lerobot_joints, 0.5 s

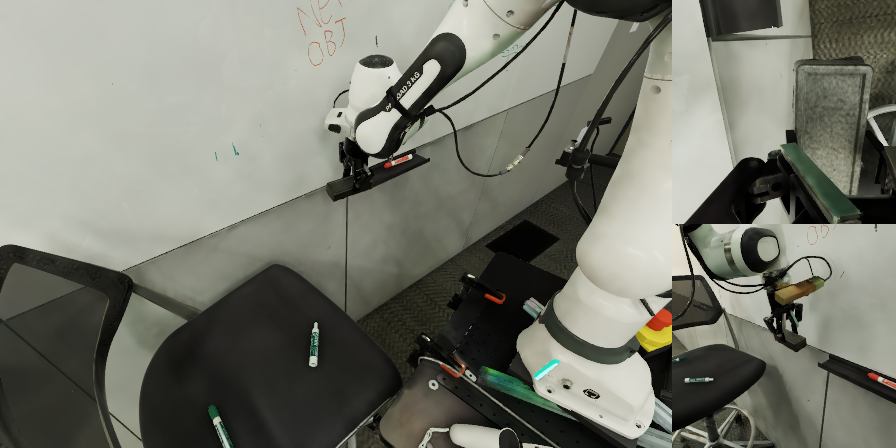R joints -16 15 8 -129 -13 158 -68, 592 -76 112, 22 -7 -97, -93 30 -23, 49. Camera 93 528 653, 51 -55 -67, -74 -68 0
{"j1.pos": -15.7, "j2.pos": 15.4, "j3.pos": 8.1, "j4.pos": -129.2, "j5.pos": -13.5, "j6.pos": 158.4, "j7.pos": -68.2, "grip.pos": 56}

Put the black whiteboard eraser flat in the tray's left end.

{"j1.pos": -32.9, "j2.pos": 25.3, "j3.pos": 12.9, "j4.pos": -121.7, "j5.pos": -8.5, "j6.pos": 167.4, "j7.pos": -93.1, "grip.pos": 10}
